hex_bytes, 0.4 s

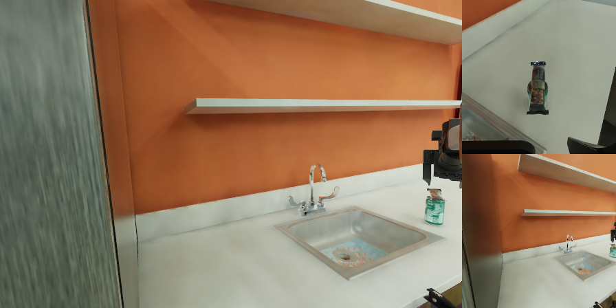R 710 233 733, 51 50 70, 81 0 -59, 74. Camera 431, -1 13 99, 100 4 0

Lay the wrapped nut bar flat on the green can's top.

done
